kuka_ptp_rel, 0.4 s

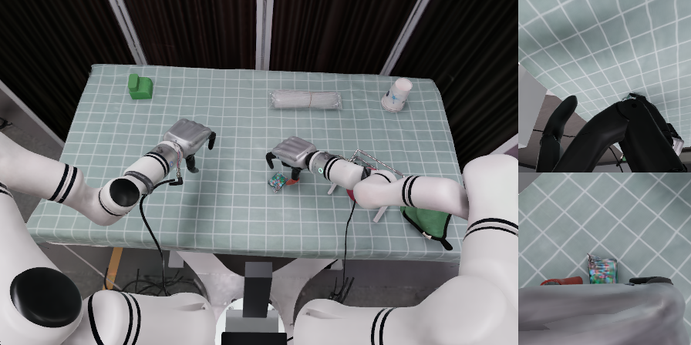R joints 51 -95 18 -71 -79 17 -14, 411 -51 43, -31 31 -90, 71 70 0, 57, tips -17 89 128, -26 136 147, -26 81 88, -40 81 72, -64 78 78. L joints -53 -74 -12 -116 22 59 56, 393 156 142, -15 -40 -91, 93 -37 0, 65, tips 30 87 126, 47 141 140, 40 80 82, 53 81 64, 67 81 50. Camera 5 5 865, 44 1 -90, 5 -100 2

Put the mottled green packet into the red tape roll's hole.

R: PTP_REL {A1 1.19, A2 -1.47, A3 -2.63, A4 4.53, A5 -11.20, A6 2.13, A7 12.03}
R: GRIP(65.7)
L: GRIP(71.2)
